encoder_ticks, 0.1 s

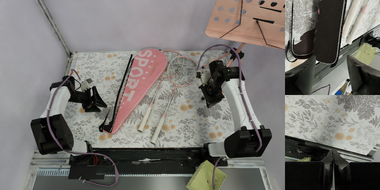R joints 2 80 80 -83 -2 -18, 217 -297 192, 16 6 -99, 35 -94 0, 0. L joints 13 82 59 -63 44 0, 234 241 138, 22 -67 -71, 11 -71 70, 57. Camera -175 -1 955, 51 3 -86, 1 -100 -3
2070,2953,2962,1109,2021,1847,0,2199,2983,2720,1337,2552,2048,57

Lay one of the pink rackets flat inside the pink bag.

2070,2953,2962,1109,2021,1847,0,2061,2927,2728,1338,2545,1862,56
